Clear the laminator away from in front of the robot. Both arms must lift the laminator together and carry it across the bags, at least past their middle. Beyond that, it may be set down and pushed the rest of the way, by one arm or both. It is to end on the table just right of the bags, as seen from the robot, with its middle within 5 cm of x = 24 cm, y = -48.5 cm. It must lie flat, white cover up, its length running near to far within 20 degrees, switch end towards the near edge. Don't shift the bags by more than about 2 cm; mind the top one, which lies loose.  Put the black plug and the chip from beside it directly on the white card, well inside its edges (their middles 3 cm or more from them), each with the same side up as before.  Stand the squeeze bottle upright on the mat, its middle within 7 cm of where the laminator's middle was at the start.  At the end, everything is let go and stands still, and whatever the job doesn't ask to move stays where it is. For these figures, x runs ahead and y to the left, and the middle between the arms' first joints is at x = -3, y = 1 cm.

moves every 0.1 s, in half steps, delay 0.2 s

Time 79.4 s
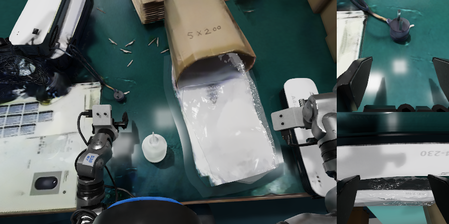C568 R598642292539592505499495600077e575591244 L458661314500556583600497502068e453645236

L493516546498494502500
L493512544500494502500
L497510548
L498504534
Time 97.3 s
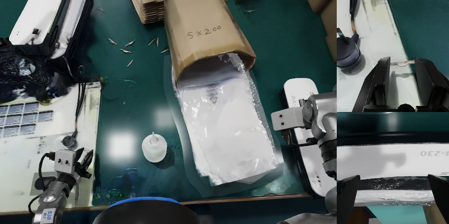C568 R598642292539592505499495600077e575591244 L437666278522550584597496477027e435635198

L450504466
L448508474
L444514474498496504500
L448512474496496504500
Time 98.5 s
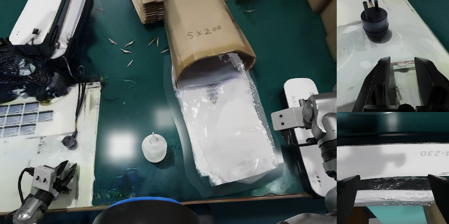C568 R598642292539592505499495600077e575591244 L425670271527548584596498471027e435633196

L483510483496494504500
L483506485496494504500
L483506485496496502500
L483506485496496502500
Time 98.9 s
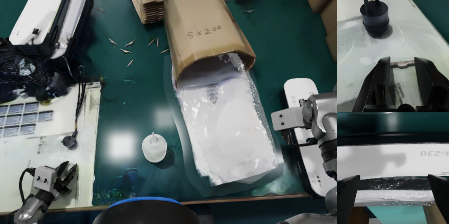C568 R598642292539592505499495600077e575591244 L425671271526548584596498471027e435633197

L483506485496496502500
L487500489
L488500493
L494500496
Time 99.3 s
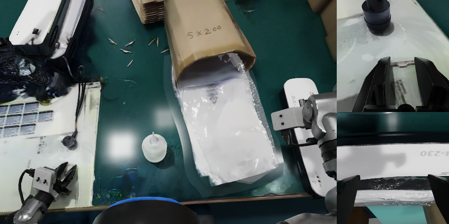C568 R598642292539592505499495600077e575591244 L424672270525549583596498472027e435633196

hold
hold
hold
hold
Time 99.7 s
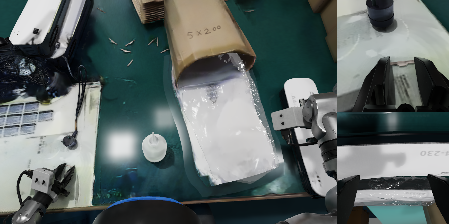C568 R598642292539592505499495600077e575591244 L423672269525550583596499472027e435633196

L500500500500500500523
L500500500500500500523
L500500500500500500515
hold
hold
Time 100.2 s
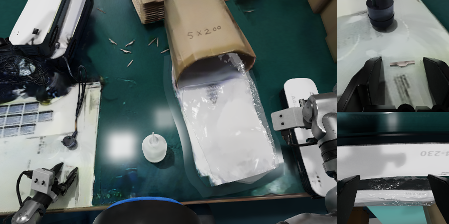C568 R598642292539592505499495600077e575591244 L423672269525550583596499472049e435633196

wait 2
L498478498500500500509
L498458496500500500509
L498426494500500500519
L496404496502500500514
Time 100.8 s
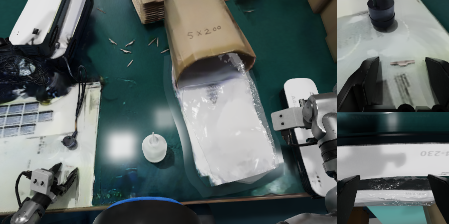C568 R598642292539592505499495600077e575591244 L423669268525550583596498472057e434630194

L496400496502500500518
L496404498504498500512
L498438500502498500507
L498468504
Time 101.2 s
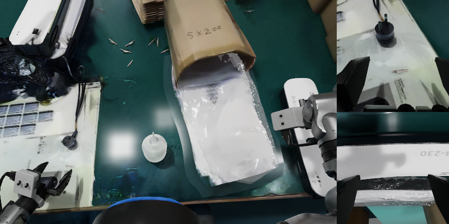C568 R598642292539592505499495600077e575591244 L422654266525550583596498472080e432624190

L498490504
L496498502
L496498502
hold
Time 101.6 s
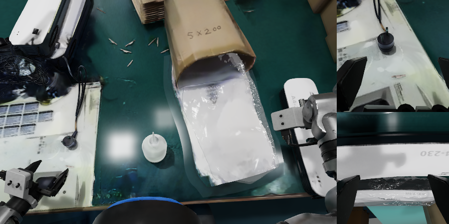C568 R598642292539592505499495600077e575591244 L422650266525550583596498473081e431621190

hold
hold
hold
hold
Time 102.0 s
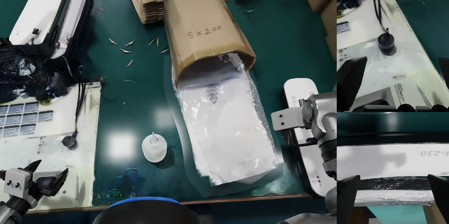C568 R598642292539592505499495600077e575591244 L422650267525550583596498473081e431621190

hold
hold
hold
hold
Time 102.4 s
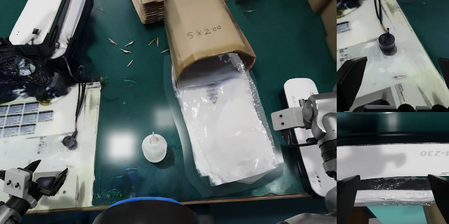C568 R598642292539592505499495600077e575591244 L422650267524550583596498473081e431621190

hold
hold
hold
hold
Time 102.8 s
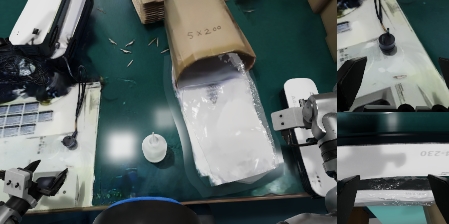C568 R598642292539592505499495600077e575591244 L422650267524550583596498473081e431621190

done
